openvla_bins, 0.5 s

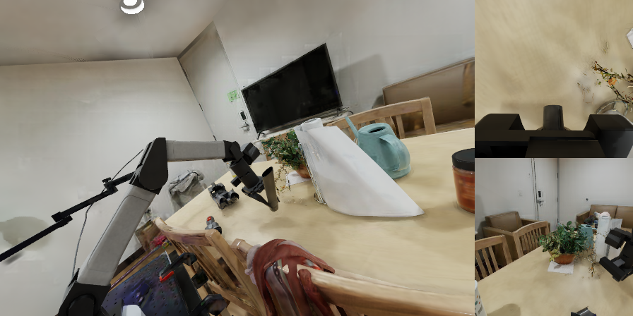R 128 159 619, 61 76 24, 70 -66 27, 31. Camera 394, -40 -89 -22

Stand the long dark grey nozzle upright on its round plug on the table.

146 131 82 62 150 118 0
